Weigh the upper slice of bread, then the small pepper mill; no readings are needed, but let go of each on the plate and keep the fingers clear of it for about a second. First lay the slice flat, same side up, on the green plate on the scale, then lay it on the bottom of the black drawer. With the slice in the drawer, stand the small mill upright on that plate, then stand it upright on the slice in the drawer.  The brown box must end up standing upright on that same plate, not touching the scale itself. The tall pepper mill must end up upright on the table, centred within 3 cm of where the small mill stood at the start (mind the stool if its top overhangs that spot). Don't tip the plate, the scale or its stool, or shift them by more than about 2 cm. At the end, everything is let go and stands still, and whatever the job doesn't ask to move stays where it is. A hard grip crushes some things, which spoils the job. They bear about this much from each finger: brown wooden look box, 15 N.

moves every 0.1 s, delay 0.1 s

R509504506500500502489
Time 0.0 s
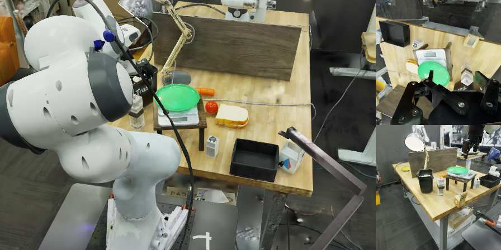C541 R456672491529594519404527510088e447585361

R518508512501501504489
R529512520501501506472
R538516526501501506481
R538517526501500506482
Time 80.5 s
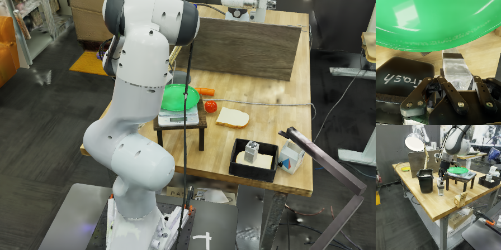C541 R443726539477597513452500413046e476588444

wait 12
R501493499
R501486499
R501468498
R500451497
R502437490499497499490
R504429484499496498490
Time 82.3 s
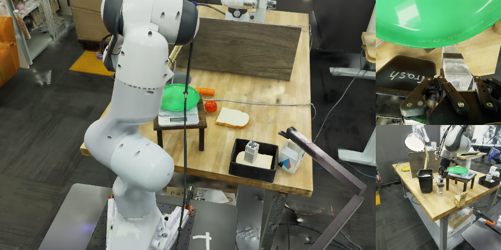C541 R443720540476596514450500413046e474586441

R506427479499495497490
R508428475499494497490
R508430473499494497490
R508432472499494497490
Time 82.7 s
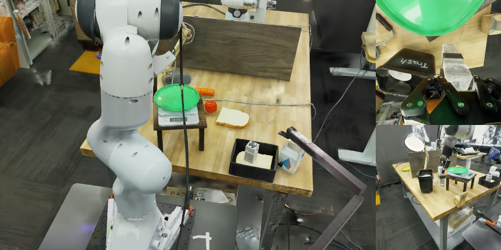C541 R445701537475596513453499412046e464578427

R509433472500494497490
R511434473500494498490
R518437472500494498490
R523440471500494499490e458502460
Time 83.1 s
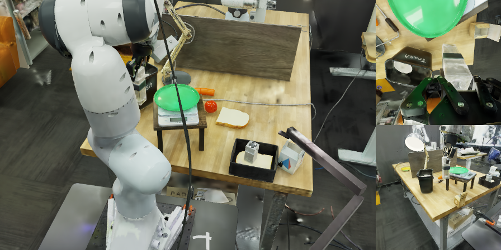C541 R449686531476596512456500410046e452575414

R528450472500494500490e467503468
R531459474500495501490
R526470479500496501490
R528478480500496501490
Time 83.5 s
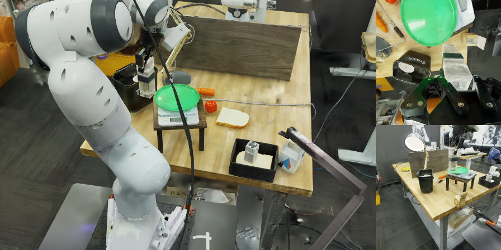C541 R460671523478597511459501409046e443575404

R530484480500496502490
R527488481499496501490
R531492480499496501490
R534494479499496500490
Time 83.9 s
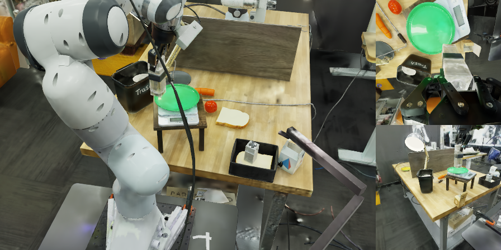C541 R469668519477597511460501408046e442576402

R531495479499496500490
R534495478499496500490
R535496478499496500490
R531496480498496499490
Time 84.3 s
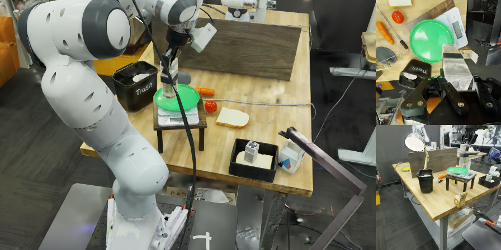C541 R480668514476596511461501408046e443575403

R533496480498496500490
R535496480498496500490
R531496482498496500490
R534497482498496501490
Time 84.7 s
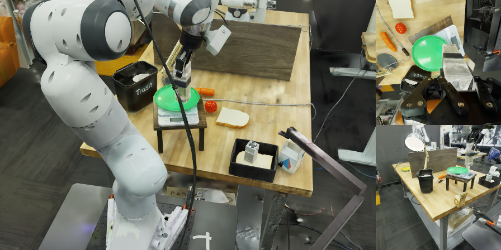C541 R493668508477597511462502407046e445575403

R536498483498496501490
R532497485499496502490
R534498486499496502490
R536499486498495502490
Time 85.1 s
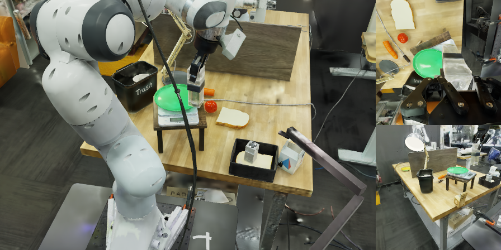C541 R504668503478597511463502407046e447575404

R533499488498495502490
R533505489498495502490
R534512489498495502490
R530513491498495502490
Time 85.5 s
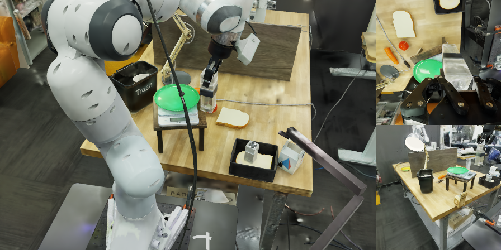C541 R515671498477597510464502407046e452574405

R527521494499496502490
R525529497500496501490
R521529500500496500490
R515536500500496500490
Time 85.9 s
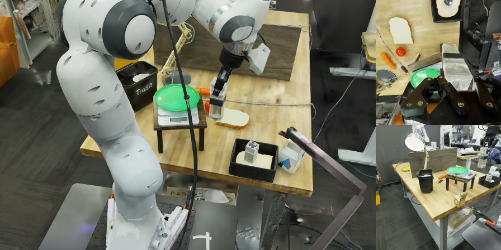C541 R523677494476597509466500406046e458574408

R510541501500496500490
R507538501500497500490
R504541501500497499490
R503543501500497499490
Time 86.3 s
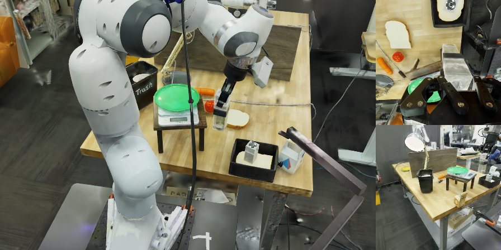C541 R526689493475596509467500406046e465574412

R501538502500496499490
R499541503500496499490
R499543504500496499490
R499539504500496499490
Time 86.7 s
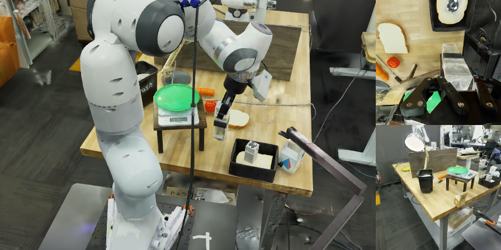C541 R527701493475596508467500405046e471576415

R498540504500496500490
R498537505500497500490
R498534506500497499490
R498526506500497499490
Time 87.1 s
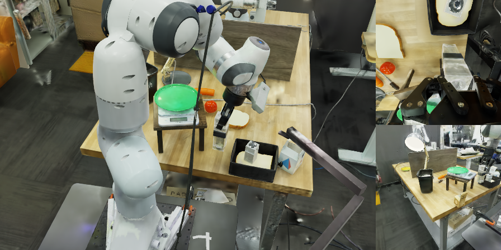C541 R527713492475596508468500405046e477578418

R495521508500496499490
R493516510500497499490
R492513511501497499490
R492511510
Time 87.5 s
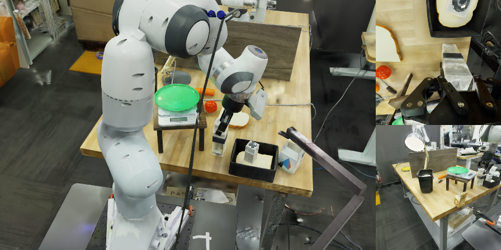C541 R526719493475596508469499405046e482579421

R493509509
R494508507
R495507506
R496506506
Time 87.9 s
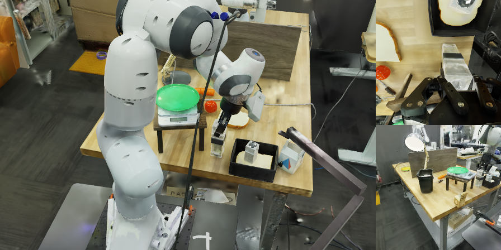C541 R525722494475596508469500405046e484580422

R496506506
R496505506
R496505506
R497504505
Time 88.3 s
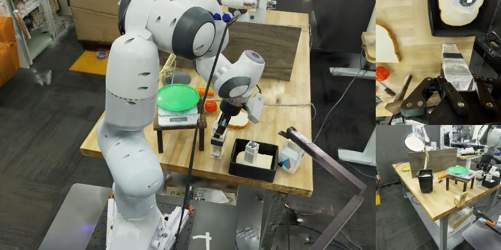C541 R525724494475596508469500405046e485581423

R497503505
R497502505
R497501505
R497500505
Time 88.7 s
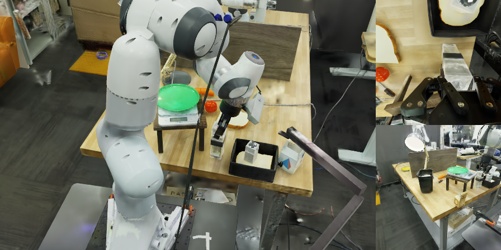C541 R525725494475596508469500405046e485581423

R497500505
R498500504
R499500502
hold
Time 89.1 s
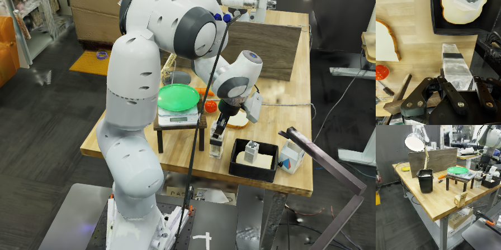C541 R524725495475597508471500404046e485581423

hold
hold
R501500500499500500534
R501500500499500500534
R501500500500501500534
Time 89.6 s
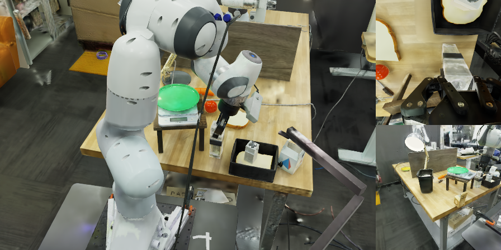C541 R524725495476597508471500404050e485581424

R501500501500501501526
R503488499500501501517
R506475498500501501507
R504464496
